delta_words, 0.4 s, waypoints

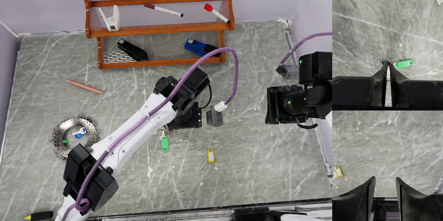R 322 614 177, -2 97 25, 100 0 7, 40. L 35 684 171, 27 96 -10, -3 -10 -99, 7. Camera 748, -1 95 31, 100 1 0

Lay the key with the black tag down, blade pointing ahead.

R right 0 tipaway 0 open 1 L left 55 up 29 near 17 tipaway 3 ccw 39 tipleft 4 close 7
